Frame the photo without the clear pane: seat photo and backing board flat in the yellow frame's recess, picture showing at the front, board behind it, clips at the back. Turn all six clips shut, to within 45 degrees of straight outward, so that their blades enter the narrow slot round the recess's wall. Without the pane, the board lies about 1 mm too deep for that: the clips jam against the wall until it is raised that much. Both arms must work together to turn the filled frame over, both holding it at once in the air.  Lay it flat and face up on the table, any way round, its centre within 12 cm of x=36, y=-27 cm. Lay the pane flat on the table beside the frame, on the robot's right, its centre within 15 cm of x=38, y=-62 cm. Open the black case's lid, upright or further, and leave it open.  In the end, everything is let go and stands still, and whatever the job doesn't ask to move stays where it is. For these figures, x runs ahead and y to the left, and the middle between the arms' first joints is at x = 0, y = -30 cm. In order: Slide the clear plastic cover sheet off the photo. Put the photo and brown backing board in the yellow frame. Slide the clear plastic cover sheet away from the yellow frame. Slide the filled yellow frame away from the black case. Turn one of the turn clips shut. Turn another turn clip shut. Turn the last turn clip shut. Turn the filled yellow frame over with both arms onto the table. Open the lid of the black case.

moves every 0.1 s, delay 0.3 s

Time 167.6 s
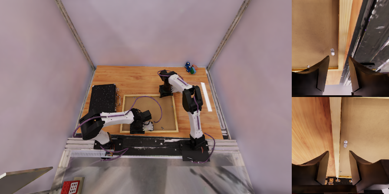C560 R527730392498600503502503400048 L469735313501599489496489401046

R505512495 L498510501
R505510495 L499507501
R504506496 L500505501
R505506496 L500504501
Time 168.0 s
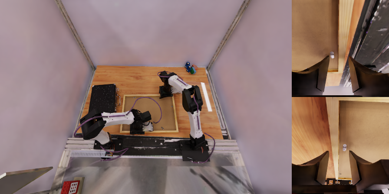C560 R528733391498600503502503400048 L468737313501599489496489401046

R505506496 L499504501
R504505496 L499504501
R502502497 L499504501
R501501498 L499503501
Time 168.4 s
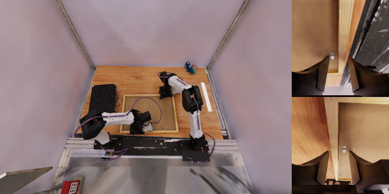C560 R528734391498600503502503400048 L468738313502599489496490401046

L499503501
L499503501
L499503501
L499503501
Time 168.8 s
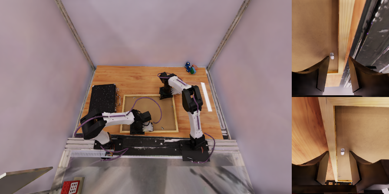C560 R528735390499600502501502400048 L468738313501599489496489401046

L499503501
L499503501
R498492501502500500493 L499503501
R494484502504499500493 L499503501
R495485503505500500495 L499503501
R497486504506500500500 L499503501
R496490505507500501500 L499503501
R496493505508499501500 L499503501
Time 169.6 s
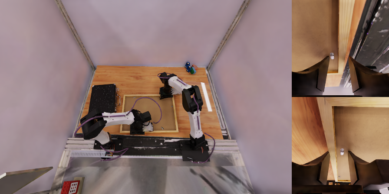C560 R528735390499600502500502400042 L468738313501599489496489401046

R496493505507499501500 L499503501
R496496505507499500500 L499503501
R496498505506499500500 L499503501
R497501503505499499500 L499503501
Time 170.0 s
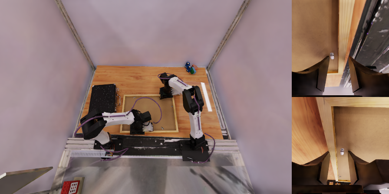C560 R528735390498600505500505400042 L468738313501599489496489401046

R497503503504499499500 L499503501
R497503503503499499500 L499503501
R497503503 L499503501
R497503503 L499503501
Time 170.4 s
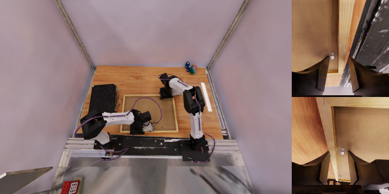C560 R528734390498600508499508400042 L468738313501599489496489401046

R497503503 L499503501
R497503503 L499503501
R497503503 L499503501
R497503503 L499503501
R497503503 L499503501
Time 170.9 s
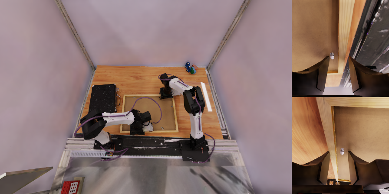C560 R528734390498600509499509400042 L468738313501599489496489401046

R497503503 L499503501
R497503503 L499503501
R497503503 L499503501
R497503503 L499503501
R497503503 L499503501
R495494503499499499500 L499503501
R493485503496499499500 L499503501
R493486503497499499500 L499503501
R494488503 L499503501
R498497498500499500500 L499503501
R498501498 L499503501
R498501499 L499503501
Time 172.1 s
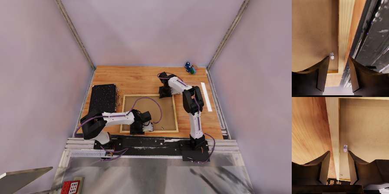C560 R527733391499600509500509400042 L468738313501599489496489401046

R497500501503499501500 L499503501
R496499503505499501500 L499503501
R496501502504499501500 L499503501
R496503503503499501500 L499503501
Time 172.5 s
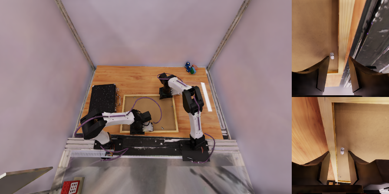C560 R528734390500600507500507400042 L468738313501599489496489401046

R496503503 L499503501
R496503502 L499503501
R496503502 L499503501
R496503502 L499503501
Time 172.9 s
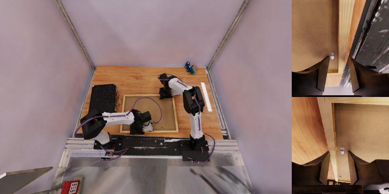C560 R528734390499600509500509400042 L468738313501599489496489401046

R496503502 L499503501
R496503502 L499503501
R496503502 L499503501
R496503502 L499503501
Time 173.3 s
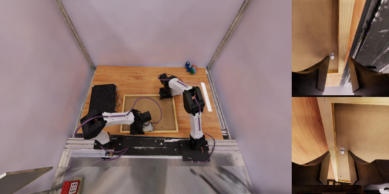C560 R528734390499600509500509400042 L468738313501599489496489401046

R496503502 L499503501
R496503502 L499503501
R496503502 L499503501
R496503502 L499503501
R496503502 L499503501
R496503502 L500502501495499501489
R496503502 L501501502491499501489
R496503503 L502501500491500501477
R496503503 L502502495491501501484
R496503502 L503502496497501500485
R497503502 L503502499502501500492
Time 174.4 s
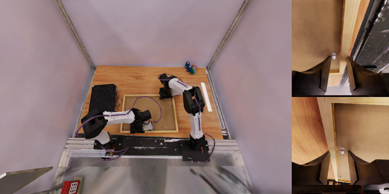C560 R528734390499600509500509400042 L468737314501599486497486401036

R497503502 L503502499506501500492
R497503502 L503501500509500500493
R497503501 L503501500511500500490
R499503500 L503501500512500499490
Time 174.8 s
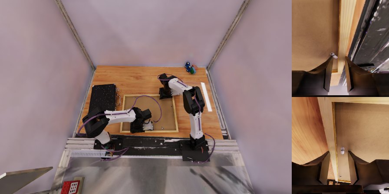C560 R527734390499599510500510401042 L468737313500598482497482402028

R500503499 L503501501512499498491
R501503499 L503500504513498498500
R501502499 L503499503511498497500
R501502499 L503499502509498498500
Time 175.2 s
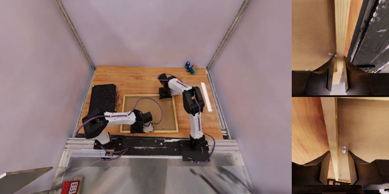C560 R527734390498599512501512401042 L468737312498599489495489401020

R501502499 L503499502504498498500
R501502499 L502500502499498498500
R501502499 L502500502496498497500
R501502499 L502501501495498497500
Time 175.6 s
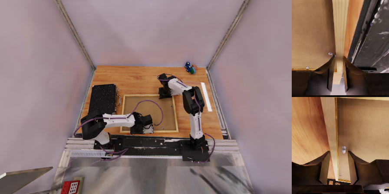C560 R527734390498599512501512401042 L468738312498600497495497400019

R501502499 L502500501496499498500
R501502499 L503500501
R501502499 L503500501
R501502499 L502501501
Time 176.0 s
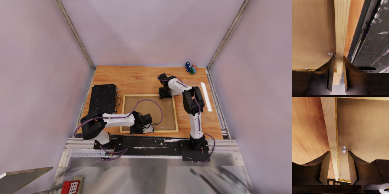C560 R527734390498599512501512401042 L468738312499600494496494400019

R501502499 L503501501
R501502499 L503501501
R501502499 L503500501
R500502499 L503500501
R501502499 L503500501
R501502499 L502501501
R501502499 L503500501
R501502499 L503500501
R501502499 L503501501
R502501499 L500500502496499499514
R504500499497500500500 L498499504493499499514
R504500499 L498503504492500499512
R504499499 L499507506494501500500
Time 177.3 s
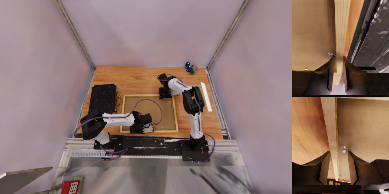C560 R527734390498599512501512401042 L468738312500600493496493400020

R503499498498500500491 L499511505497502501500
R503499498500500500491 L499515505499502501500
R503499499500500500494 L499515506
R505499500500500500486 L499515506
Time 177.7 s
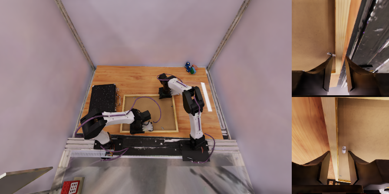C560 R526735390499599511501511401041 L468737311502599483498484401030

R506500501499500500486 L499515506
R507500499496500500487 L499515506501502501500
R508499496493500499500 L499515506
R506499496490499499500 L499515506501502501500
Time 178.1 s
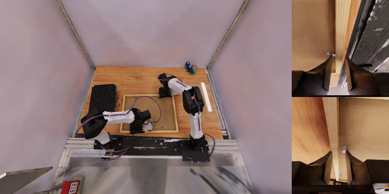C560 R526735392498599512500512401027 L468737311502598482498482402030

R506499495488499499500 L499514506502502501500
R507498493487499499500 L499514506502502501500
R508497492486500500500 L499514506502502501500
R508497492486500500500 L499515505502502502500
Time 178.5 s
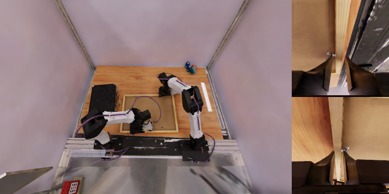C560 R526735393498600509501509400019 L468737311502598482498482402030

R507496493486500500500 L499515505502502502500
R507496494489501499500 L499515506502502501500
R507495495492501499500 L499514506502502501500
R507496495497501500500 L499514506502502501500
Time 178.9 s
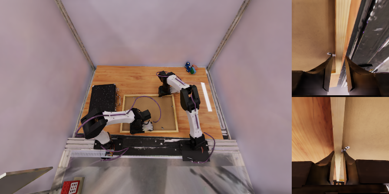C560 R526735393498600499502499400019 L468737311502598482498482402030

R506496495502501500500 L499515505502502501500
R505497495504501500500 L499515505502502501500
R505497495505501500500 L499515505502502501500
R505497496503501499500 L499515506502502501500
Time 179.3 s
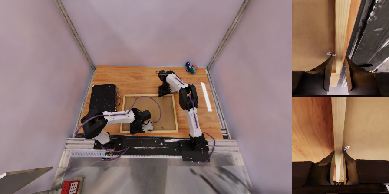C560 R526735393498600494502494400019 L468737311502598482498482402030

R507497497 L499515505502502502500
R508497497 L499515505502502501500
R508497496500501497500 L499515506502502501500
R508497495499501497500 L499514506502502501500
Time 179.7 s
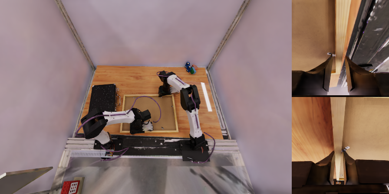C560 R526735393496600499502499400019 L468737311502598482498482402030

R508497495499502497500 L499515505502502501500
R508498495499501497500 L499515505502502501500
R508497496499501497500 L499515506502502501500
R508498496499501497500 L499515506502502501500
R508497496500502497500 L499515505502502501500
R508497497 L499515505502502501500
R508497497 L499515505502502501500
R508497496499501497500 L498515505502502501500
R508500498499501497500 L499515505502502501500
R508502500499501497500 L499515506502502501500
R507502501499501497500 L499515506502502501500
R509502501 L499515505502502501500
R510502501 L499515505502502501500
R511502501 L499515505502502501500
R511502500 L499515505502502501500
R511502500 L499515505502502501500
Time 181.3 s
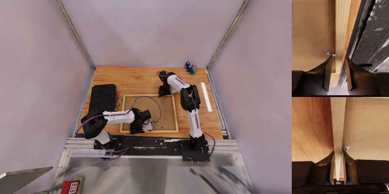C560 R526735393496600499502499400019 L468737311502598482498482402030

R511502500 L499515505502502501500
R511502499 L499515505502502501500
R511502499 L499515506502502501500
R511502499 L499515506502502501500
R511502499499501497500 L499515505502502501500
R511502499499501497500 L499515505502502501500
R511502499499501497500 L499515506502502501500
R511502499499501497500 L499515505502502502500
R511502499499501497500 L499515505502502501500
R511502499499501497500 L499515506502502501500
R511502499499501497500 L499514506502502501500
R511502499499501497500 L499515506502502501500
R511502500499501497509 L499515505502502501500
R511501501499501497509 L499515505502502501500
R511501501499501497507 L499515505502502501500
R511501499498501497500 L499515505502502501500
R511501499498501497500 L499515505502502501500
R511501499498501497500 L499515506502502501500
